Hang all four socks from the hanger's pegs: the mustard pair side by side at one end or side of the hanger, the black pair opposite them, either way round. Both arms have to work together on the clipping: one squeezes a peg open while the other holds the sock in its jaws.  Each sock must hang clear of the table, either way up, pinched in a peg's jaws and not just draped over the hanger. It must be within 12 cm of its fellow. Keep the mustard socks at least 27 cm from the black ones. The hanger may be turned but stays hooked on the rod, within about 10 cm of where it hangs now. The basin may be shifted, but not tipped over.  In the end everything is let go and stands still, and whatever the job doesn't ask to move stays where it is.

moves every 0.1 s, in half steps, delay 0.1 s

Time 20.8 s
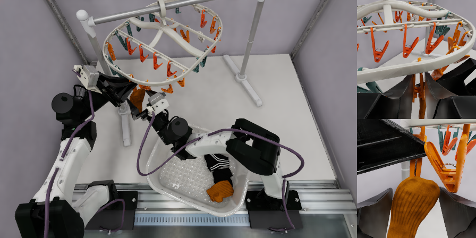C561 R459639356444458571579499562063 L461624357577481561562499421015

hold
R500504500
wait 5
R500504500500500500504 L500502500499500498517
L500502500499500498517
L500502500499500498516
hold
R500504500
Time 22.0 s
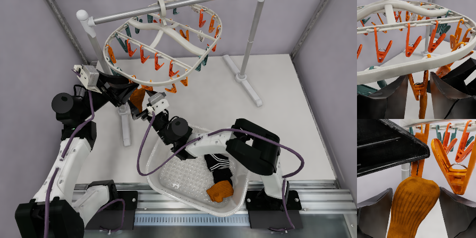C561 R459639356444458571579499562064 L461624357577481561562498422031

R500504500
R500504500
R500504500 L500502500500500500513
L500502500500500500513
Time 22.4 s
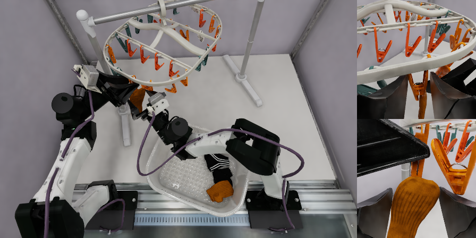C561 R459639356444458571579499562064 L461624357577481561562498421033

R500504500 L500502500501500502509
R500504500
R500504500
R500504500
R500504500500500500514
